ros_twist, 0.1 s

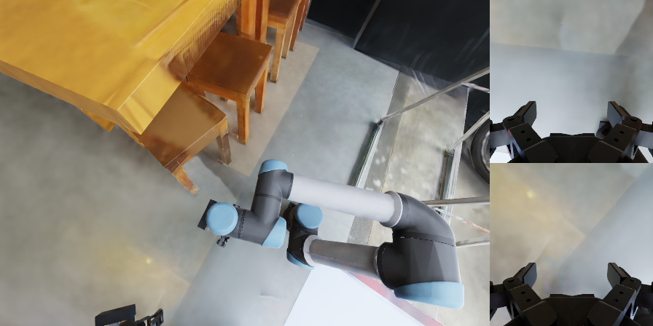R -365 -265 299, -4 13 -99, 75 66 6, 85. L -261 106 306, 1 1 -100, -9 100 1, 85. Camera -187 79 1071, -18 34 -92, 88 47 0

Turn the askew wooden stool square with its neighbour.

right_twist: {linear: {x: -0.116, y: 0.129, z: -0.028}, angular: {x: 0.41, y: 0.13, z: -0.34}}
right_gripper: {position: 0.085}
left_twist: {linear: {x: 0.180, y: -0.184, z: -0.007}, angular: {x: 0.06, y: -0.04, z: 0.95}}
left_gripper: {position: 0.085}
